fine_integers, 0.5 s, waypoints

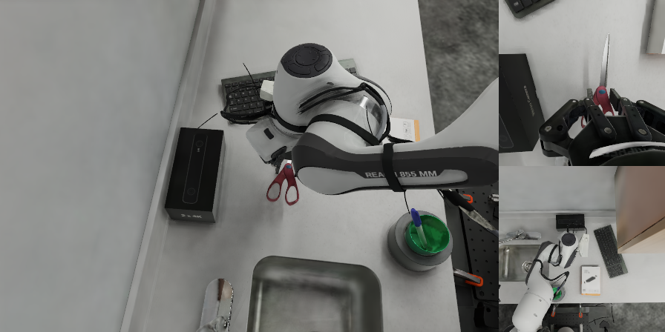R 606 -70 71, 0 -1 -100, -99 10 0, 33. Camera 648 303 809, 5 -45 -89, -100 -9 -1
60643,-6991,7116,20988,-23287,58,3276

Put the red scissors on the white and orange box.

53238,-10741,7284,13992,-28050,57,2
